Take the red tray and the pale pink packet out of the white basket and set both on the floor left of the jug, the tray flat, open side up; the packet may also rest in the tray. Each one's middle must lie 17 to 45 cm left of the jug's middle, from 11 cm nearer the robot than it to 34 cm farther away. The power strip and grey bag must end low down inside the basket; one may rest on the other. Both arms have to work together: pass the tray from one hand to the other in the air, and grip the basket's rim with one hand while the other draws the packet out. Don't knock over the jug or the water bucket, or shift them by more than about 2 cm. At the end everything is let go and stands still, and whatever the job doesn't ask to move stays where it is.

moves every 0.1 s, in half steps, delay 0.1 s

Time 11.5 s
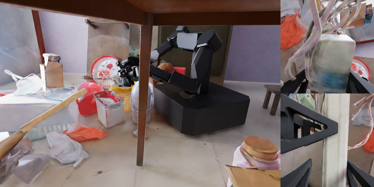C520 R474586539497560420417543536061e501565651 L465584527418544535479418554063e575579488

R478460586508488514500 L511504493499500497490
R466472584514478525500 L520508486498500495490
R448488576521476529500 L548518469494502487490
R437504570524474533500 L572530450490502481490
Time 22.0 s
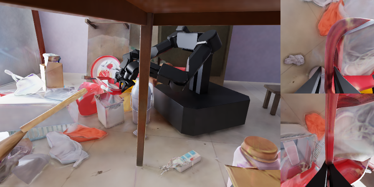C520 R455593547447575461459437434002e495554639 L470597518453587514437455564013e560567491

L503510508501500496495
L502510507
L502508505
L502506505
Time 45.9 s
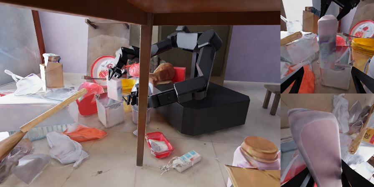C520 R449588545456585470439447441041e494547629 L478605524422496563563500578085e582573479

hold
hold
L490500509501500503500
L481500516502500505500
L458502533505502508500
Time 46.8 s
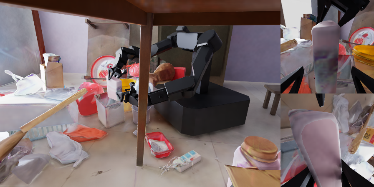C520 R449588545456585470439447441041e494547629 L466603535424485564564500576085e569575489

L471508515
L487510501
L497514497
L501512496498500499460
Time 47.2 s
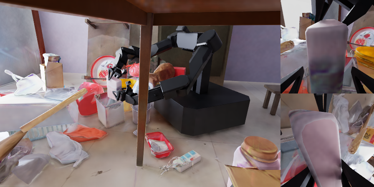C520 R449588545456585470439447441041e494547629 L460603539424485563564499577085e563574493

L503510499498500499460
L503510499498500499460
L502508501498500499471
L502508501498500499482
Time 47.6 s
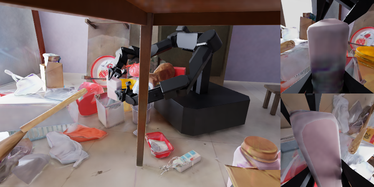C520 R449588545456585470439447441041e494547629 L460603538424485563564500577042e563574493

L502506501498502499482
L502508501498500499482
R500500500500500500528 L503506499
R500500500500500500528 L504506501
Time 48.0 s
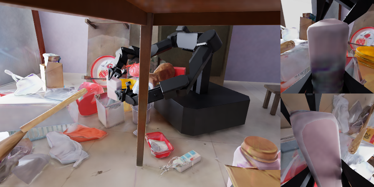C520 R449588545456585470439447441043e494547629 L460603538424485563564500577041e563574493

R500500500500500500521
L499490497
L500492496
L499494497
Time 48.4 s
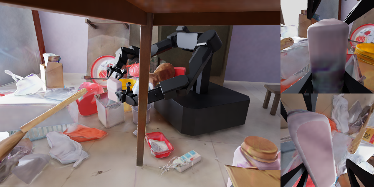C520 R449587545456584470439447442067e494547629 L461605539424488564564501577041e563574493

L499494497
R505488508502500501515 L499494497
R508474518502500501515 L499494497
R515444533498498499509 L501496498
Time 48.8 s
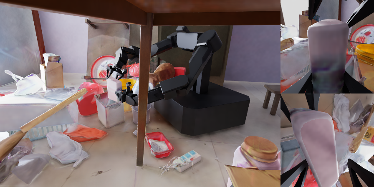C520 R449586547456585472438448441076e494547630 L461605538424487563564501577041e563574493

R521422546
R513430539 L504500495500498494490
R510450523496498505500 L509504488498494489490
R511476506e492474521 L524510471496486477490
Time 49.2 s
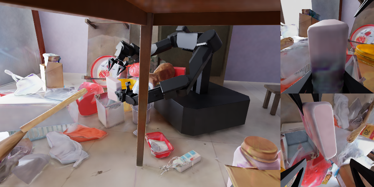C520 R452575555457585471437448442081e493546637 L461605539423490563563499577041e565575492

R504490500e492472514 L535518451494480464490
R498498506505498504500 L548516447493478461490
R505504498 L545510455494478459490e577520467
R508504497 L542506467496480460490e564516477
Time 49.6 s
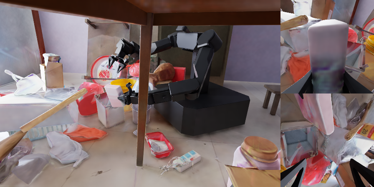C520 R452572556455585471438447442081e492543640 L467612528414518548546486588041e577578486

R506504496 L538504467497478463490
R506504496 L535516464494478459490
R505502498e497486503 L533524459492478459490
Re496484505 L529536464492478459490
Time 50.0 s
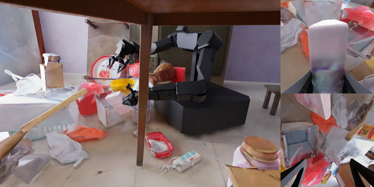C520 R453572555456585470438447442081e492543640 L474618520418549531523478595041e586580483

R496496505 L525546467493476457490
R494496504 L522558470494476455490
L515566478494478455490
L502568488494478455490
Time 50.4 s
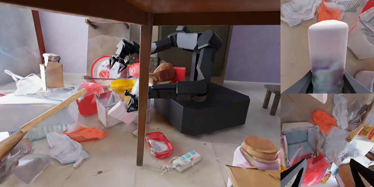C520 R453573555456585471439448441081e492541640 L481630510435575512495480598041e585580483

L497570486492478454490
L495574479491478456490
L499580470489476455490e427498552
L502574473491482462490e438500551
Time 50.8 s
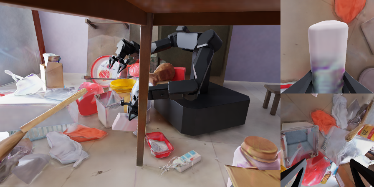C520 R453572556456585470438447441081e492541640 L483644507461592501475489596041e574580490

L502568484495486473490
Re497488503 L499556485495490485490
Re497488503 L496550483495494492490
L497544490498498495490
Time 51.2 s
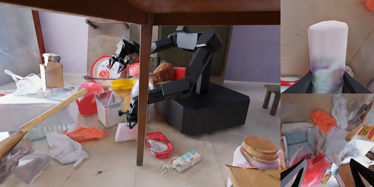C520 R453572556456585470438447442081e491540640 L484658505476597496465496594041e566581498

L498536495
R503500497 L500520496
R503502497 L507516498498498493490
R503502497 L510514497498498495490
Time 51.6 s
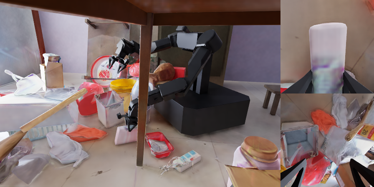C520 R452572556456585470438447442081e491540641 L482662504476597495465496594041e563581501

L511514498
L511514500
L507510498
L507510498
L507508498
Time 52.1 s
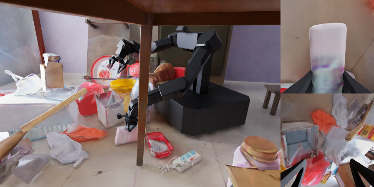C520 R453572556456585470438447441081e491540641 L482662504476597494465497594041e562581502

L507508498
L507508498
L507508498
L507508498
L507508498
L507508498
L507508498
L509508499501500498530
L509508499501500498530
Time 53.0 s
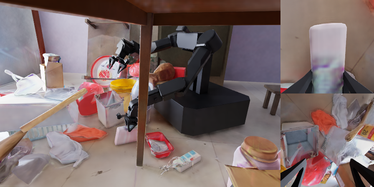C520 R453572556456585470438447441081e491540641 L481662504476597494465497593044e562580502

L507506498501500498523
L504502501501502498505
hold
hold
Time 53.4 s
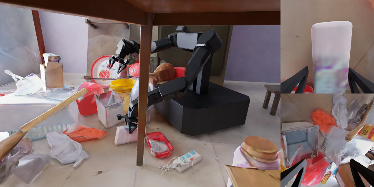C520 R453572556456585470438447441081e491540641 L482663503477597494464497593069e562581502

hold
L502486501
L502472501
L502438501
L512414490
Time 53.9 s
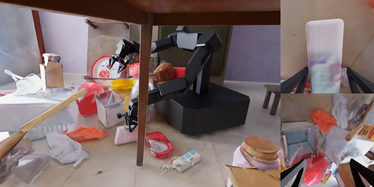C520 R453572556456585470438447441081e491540641 L483660506479598496464496593069e563580500

L543410471496506500531
L572416467495510496531
L603446460494510493518
L619470457495512492500
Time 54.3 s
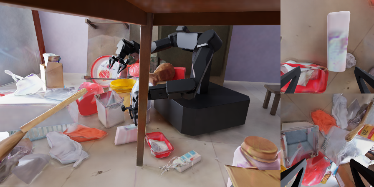C520 R453572556456585470438447441081e491540641 L494645500484598494465500594098e575578488

L623512463496512488500
L621538462496510488500
L617560467496508488500
L618570465494508487500
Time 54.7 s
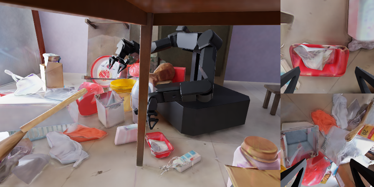C520 R453572556456585470438447441081e491540641 L518649492492599492472505596099e592578478

L604564469497506486500
L590556470496506488500
L559534473497504492500
L545524476497500492500
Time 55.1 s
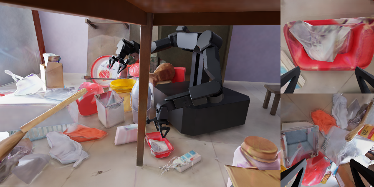C520 R453572556456585470438447441081e491540641 L536661488499600491478509597099e603578476

L520510480
L510502485
L507500488
L507498488
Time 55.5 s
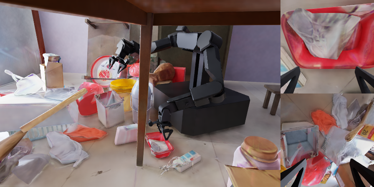C520 R453572556456585470438447441081e491540641 L539663487500600490478510597099e605578476

L507500488
L507500488
L504500491
L504500495
hold
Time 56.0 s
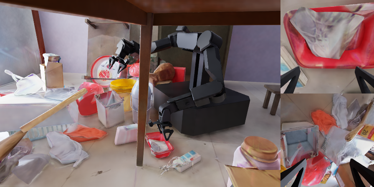C520 R453572556456585470438447441081e491540641 L540663486501599490478510597099e605578475

hold
hold
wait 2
L501514498
L502528494498500499500
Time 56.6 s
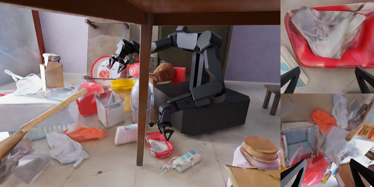C520 R453572556456585470438447441081e491540641 L540663485501599489478511597099e605578475

L509546493
L509558499499500497500
L501558513
L498554516
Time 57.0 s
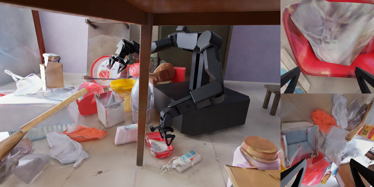C520 R453572556456585470438447441081e491540641 L542671482501599487478513597099e605580477

L493536508
L496524500
L487520501509498505500
L480522507516500508500
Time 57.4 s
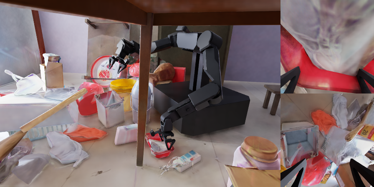C520 R453572556456585470438447441081e491540641 L543678481501599488478512597099e603582479

L482520508518498509500
L481518506516496508500
L484510503509496505500
L488504504
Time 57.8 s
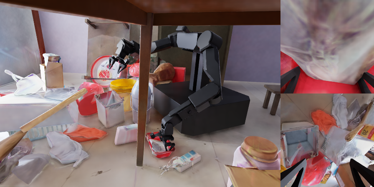C520 R453572556456585470438447441081e491540641 L542682482496600499479500598099e603583479

L486500508501498503494
L484498509503498503494
L486498510
L486498508
